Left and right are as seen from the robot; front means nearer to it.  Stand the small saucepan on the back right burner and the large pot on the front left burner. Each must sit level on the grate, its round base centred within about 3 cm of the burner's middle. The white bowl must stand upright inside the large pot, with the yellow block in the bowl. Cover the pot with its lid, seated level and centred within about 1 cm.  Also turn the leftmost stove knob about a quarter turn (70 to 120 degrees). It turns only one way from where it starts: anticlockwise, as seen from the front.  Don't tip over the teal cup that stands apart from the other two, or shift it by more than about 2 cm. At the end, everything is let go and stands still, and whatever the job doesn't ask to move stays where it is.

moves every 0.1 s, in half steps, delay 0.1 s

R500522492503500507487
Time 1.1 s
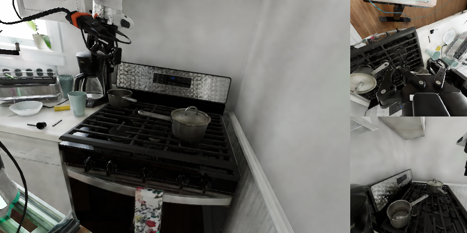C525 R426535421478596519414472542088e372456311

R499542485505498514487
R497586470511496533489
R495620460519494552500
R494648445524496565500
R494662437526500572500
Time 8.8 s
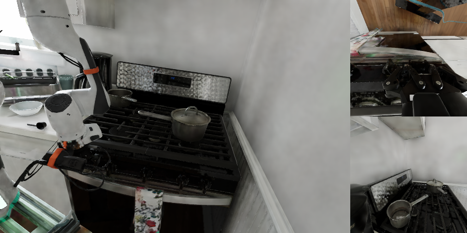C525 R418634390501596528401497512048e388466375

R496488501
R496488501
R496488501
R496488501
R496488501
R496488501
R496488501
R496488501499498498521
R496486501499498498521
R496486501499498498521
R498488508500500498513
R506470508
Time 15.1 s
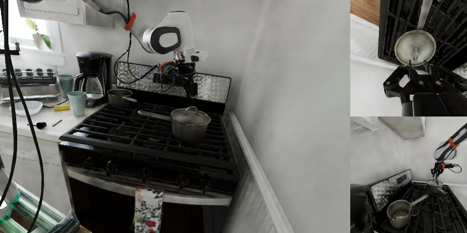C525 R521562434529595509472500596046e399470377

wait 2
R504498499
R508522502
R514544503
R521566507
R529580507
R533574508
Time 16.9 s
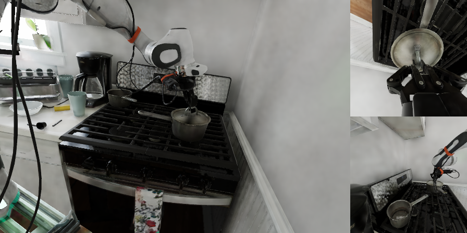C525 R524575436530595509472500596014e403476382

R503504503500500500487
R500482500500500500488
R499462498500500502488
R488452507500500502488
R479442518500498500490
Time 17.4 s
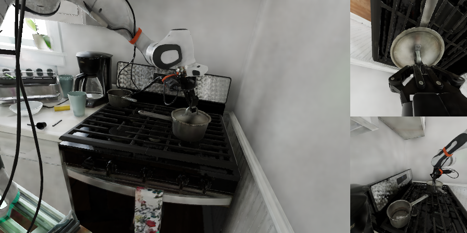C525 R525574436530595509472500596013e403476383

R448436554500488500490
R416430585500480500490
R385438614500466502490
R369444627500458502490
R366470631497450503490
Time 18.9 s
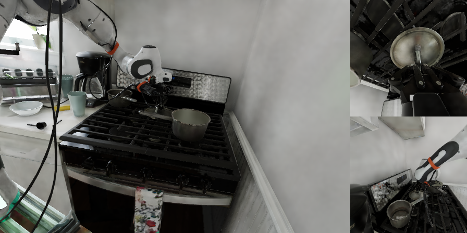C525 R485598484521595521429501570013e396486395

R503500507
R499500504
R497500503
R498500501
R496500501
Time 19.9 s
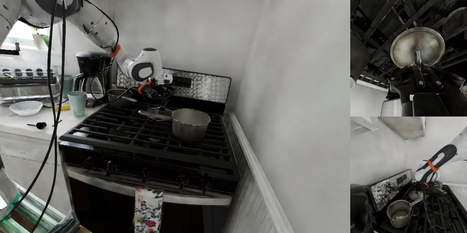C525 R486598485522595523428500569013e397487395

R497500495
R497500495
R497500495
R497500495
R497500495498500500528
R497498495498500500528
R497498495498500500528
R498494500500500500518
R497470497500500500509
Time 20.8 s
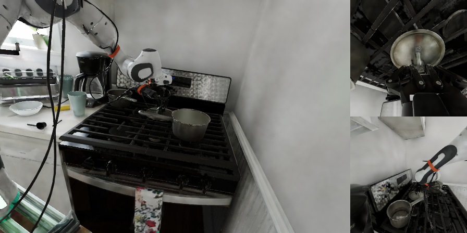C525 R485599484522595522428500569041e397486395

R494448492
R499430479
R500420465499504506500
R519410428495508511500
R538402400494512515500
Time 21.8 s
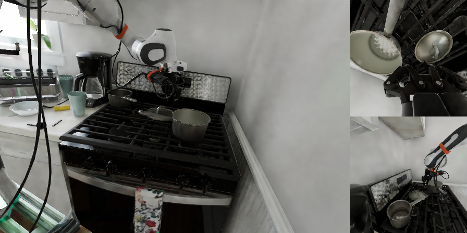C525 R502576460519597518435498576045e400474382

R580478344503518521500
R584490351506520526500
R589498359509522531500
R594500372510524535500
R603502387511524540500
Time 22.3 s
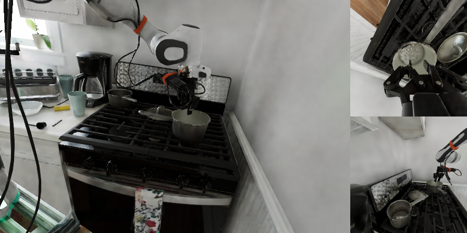C525 R519574424506598518449488585045e410473372

R593502419508520535500
R580506449508516529500
R554508488506508518500
R531506516504502511500
R518502529503500507500
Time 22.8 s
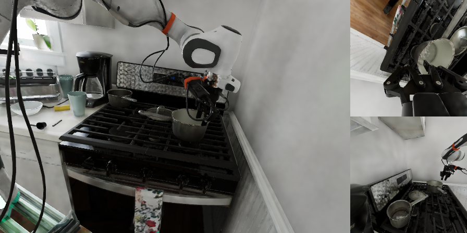C525 R531575409493598521461478590045e422479369

R510496529
R509492525
R508492518503502505500
R509492512
R511496507
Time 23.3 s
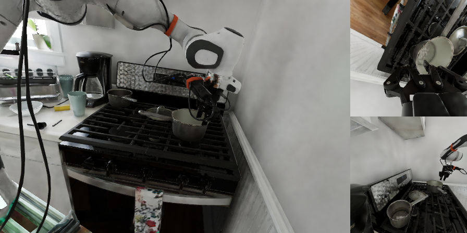C525 R532575412491597522460476589045e424481371

R507498504
hold
hold
hold
hold
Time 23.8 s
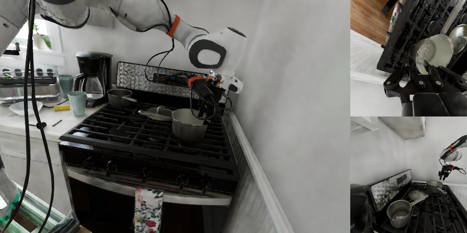C525 R533575413491597522462476589045e425483371

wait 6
R495514503
R494530507
R493552513
R493572519
R498574518
R501568515
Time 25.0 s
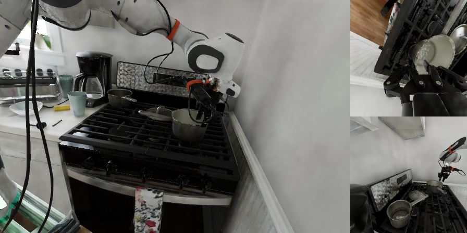C525 R531581415489597522462476589045e426485372

R502554509
R503542507
R503526503501498494500
R504516501501498494500
R504510501503498495500
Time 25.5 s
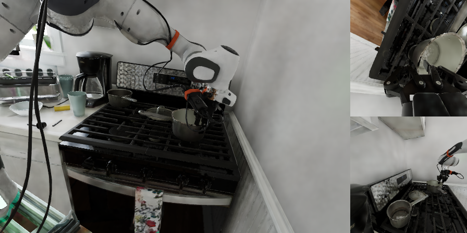C525 R531588416489597521463476590045e427487374

R504508501503498495500
R502508499501498494460
R502508499501496496460
R500508498501496496460
R498504500502496499469
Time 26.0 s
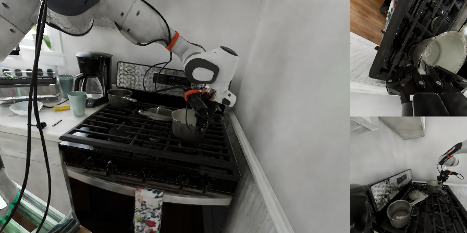C525 R531589416490597522463476590022e427487375

R498500500502498499478
R498498500500498500488
R499476498502500500492
R499456498504500501492
R499438498506500501492
R498418500507500504492
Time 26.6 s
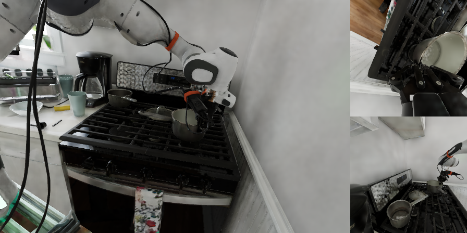C525 R532589417491597522461476589009e426486374

R471422499507500504492
R442428501505498503492
R392434503505496505492
R351438506503496503492
R318438506503494503492
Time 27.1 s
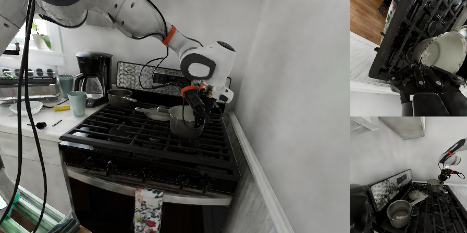C525 R524584417490597523460475588009e420479372

R298438503505492503492
R288436499505488503492
R287436495507488504492
R291438496507482504492
R295440499508480502492
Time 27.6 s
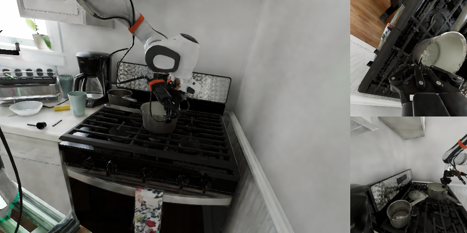C525 R489583418487597520450476583009e402464361

R304446505510474502492
R312450513510472502492
R344454515510476500492
R377456514508482500492
R432474511507492497492
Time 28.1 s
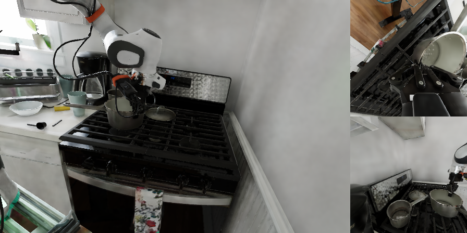C525 R454583420481597517434474571009e391456345

R474492506507500497492
R503502505505506497492
R515508508504506499492
R520504513506506501492
R520500519506506501492
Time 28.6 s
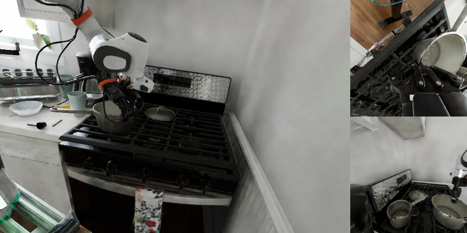C525 R448588418481597517432475569009e389455342

R524496522506504499492
R522496522504504499492
R523496518
R523494516
R521494515
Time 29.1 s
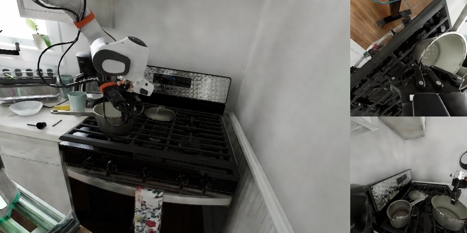C525 R448590419481596519433473569009e390455344

R521494515
R521494515
R521494515
R522494513
R520494511
R517494508
R511494505
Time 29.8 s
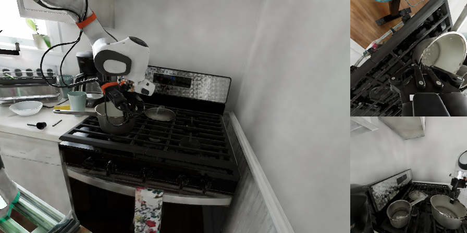C525 R450589420482596520433473570009e390456345

R506494501
R500494500
R497496497
R495496497
R495496497
R495496497
R495496497
R494496499
R494496499
R494496499
R494496499
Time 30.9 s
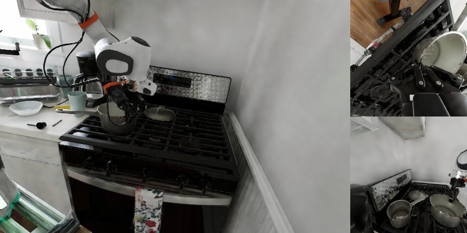C525 R452589421482596520434473570009e391456346

R494496499501500502528
R494494499501500502528
R496496499501500502527
R499502498500500500517
R505488489498500500507
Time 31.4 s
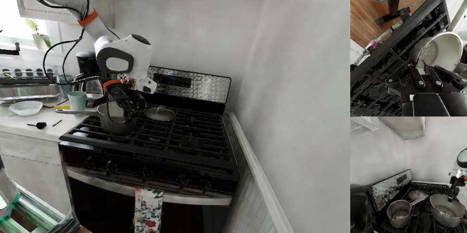C525 R451587422481596521434472570037e390455344

R510468484
R507448477497498497500
R504432474497494497500
R464422471492482492500
R426418466485470486500
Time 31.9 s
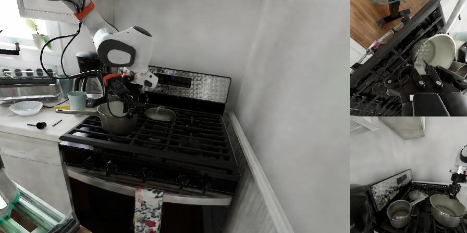C525 R451578419480596519432473568037e387455336

R375426472481458477500
R336438480481448469500
R314464489482444463500
R304484493485442457500
R306508501490440456500
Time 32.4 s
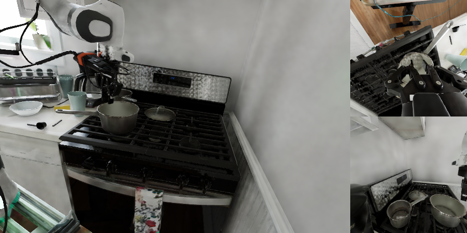C525 R424566417494600502411493546037e379455319

R311522507494438455500
R317536516499438459500
R323544526503436460500
R325554535509434461500
R326560539511432463500
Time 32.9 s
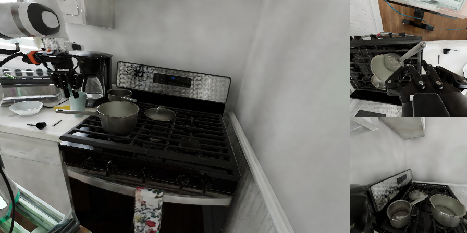C525 R388569421519598502402519509037e372456311

R325566545514430468500
R322572548513428472500
R319578552513426478500
R313582552510424482500
R307584553509422488500
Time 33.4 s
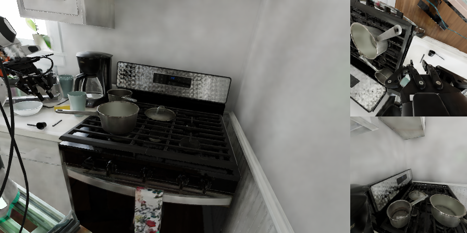C525 R357578428534591525413540471037e368455320

R298584555508420492500
R292584554507416497500
R289586551504414501500
R288582544499418504500
R288578538497422505500
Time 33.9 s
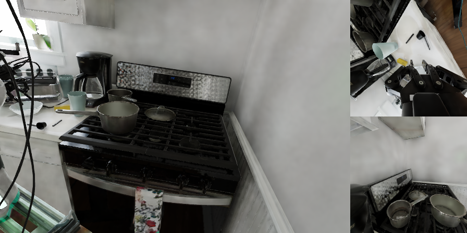C525 R326587438524584549442553438037e364455341

R317566527494440507500
R344556515494454509500
R393546501492470506500
R428534491493482504500
R454528485493488504500
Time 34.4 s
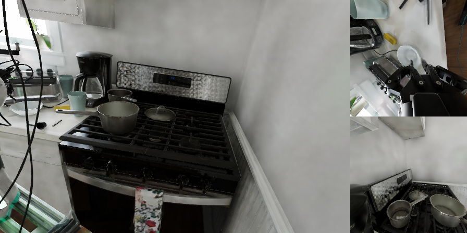C525 R305593444510584553459552426037e364458359

R465522483495490503500
R470520480495490503500
R470520480495490503500
R474518481495494503500
R480514487495496503500
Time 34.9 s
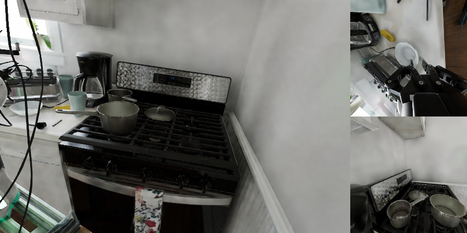C525 R302595443508585553461552424037e364459362

R487508495
R494502499
hold
hold
R502498500
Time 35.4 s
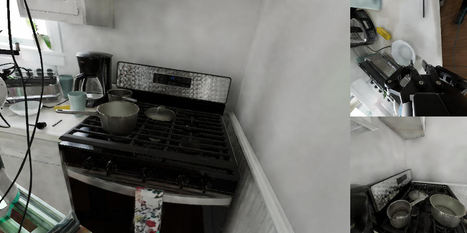C525 R300596442507585552461550423037e363460364

R504498501
R504498501
R504498501
R504498501
R504498501
R504498501
R506512510
R508524518
R507544530
R503564538
R498568534
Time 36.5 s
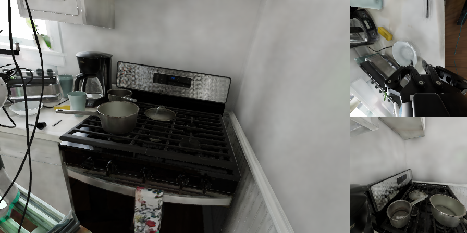C525 R302599445507585553462551423037e364462367

R495566532
R490554524
R489544522
R490528516
R491518510
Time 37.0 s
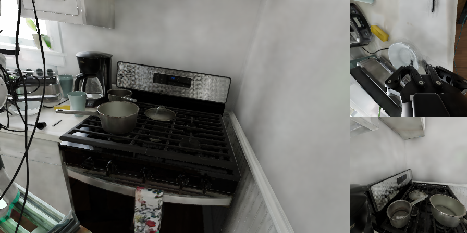C525 R302607449505586551462549421037e364466376

R492512506
R493508504
R495506503505502497464
R495506503505502497464
R496506501502502499468
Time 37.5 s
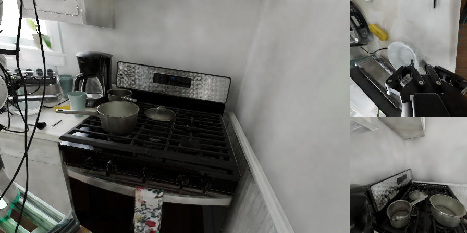C525 R302608450506585552462550422023e364467378

R498506501500502498478
R500482502500502500487
R501466496498500500492
R516456483496506501492
R528446470496510501493
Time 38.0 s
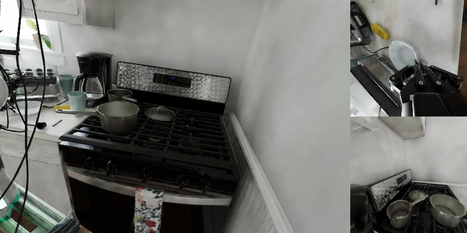C525 R301606452507585553460551424008e363466376

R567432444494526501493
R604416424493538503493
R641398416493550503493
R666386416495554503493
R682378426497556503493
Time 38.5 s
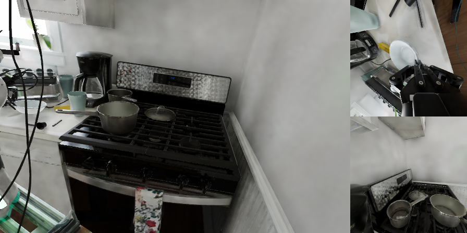C525 R314597442517589542438543434007e365459359

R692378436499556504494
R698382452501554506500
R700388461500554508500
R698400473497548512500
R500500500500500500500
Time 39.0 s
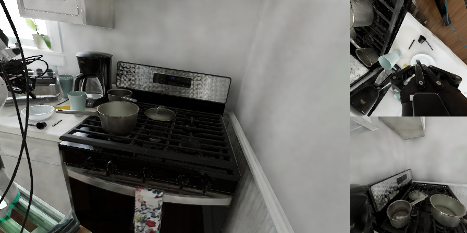C525 R348577437528591531416538462001e367454330

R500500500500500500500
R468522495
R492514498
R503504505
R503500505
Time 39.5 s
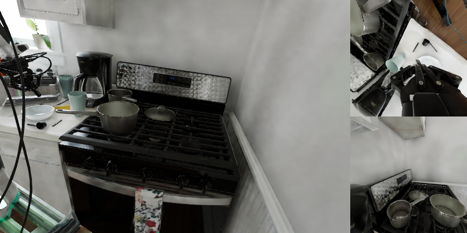C525 R348577437528591531417539461001e368454326

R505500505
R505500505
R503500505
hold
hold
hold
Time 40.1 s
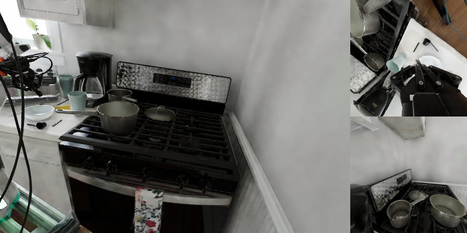C525 R348577437528591531416539463001e368454326

hold
hold
hold
hold
hold
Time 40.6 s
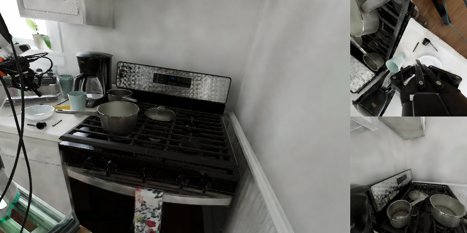C525 R348577437528591531416538462001e368454326

hold
R500502500500500510536
R500504500499500522536
R503514505494502542532
R507526504490502559523
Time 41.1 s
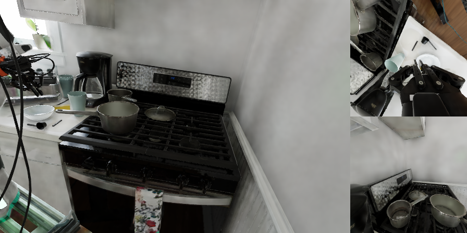C525 R347577439519594530413530462023e370454328

R509538506484512566514
R508550510478520567505
R503558513475532562500
R499562520474538560500
R497560530477544554500
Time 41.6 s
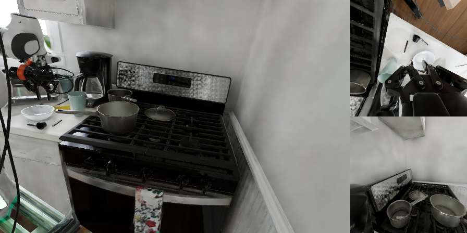C525 R350584441480596519404484476037e377454336

R498560534477548552500
R498558534483546545500
R498556534488542542500
R497546528495530532500
R496538524496522524500
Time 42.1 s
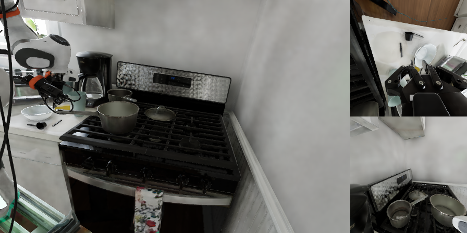C525 R351593446457588522411455506037e375455350

R494524515498512516500
R492512508498504510500
R491504504497500505500
R492500500
R492500498
